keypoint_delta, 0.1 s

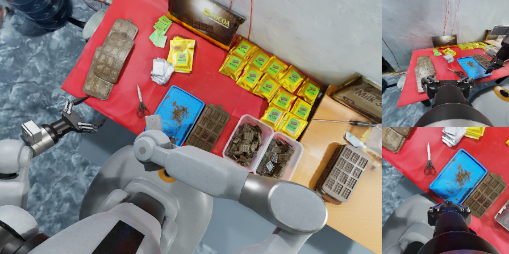R -100 859 -2, -1 100 4, 99 0 16, 6. L -332 773 124, 58 59 56, 70 0 -72, 102. Camera 895, 0 100 7, 100 0 0

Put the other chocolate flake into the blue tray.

R508500513504501503496501501
